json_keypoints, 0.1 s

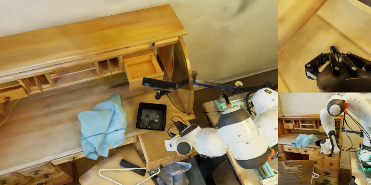R 339 -170 43, -22 -46 -86, -70 68 -19, 14. Camera 722 260 1411, -14 -51 -85, -96 27 0
{"arm": {"points": [365.6, -115.0, 146.0, 351.3, -181.9, 46.0, 327.6, -158.8, 39.6]}}

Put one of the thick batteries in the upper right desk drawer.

{"arm": {"points": [363.6, -115.5, 146.0, 344.3, -177.5, 44.6, 330.2, -163.8, 40.8]}}
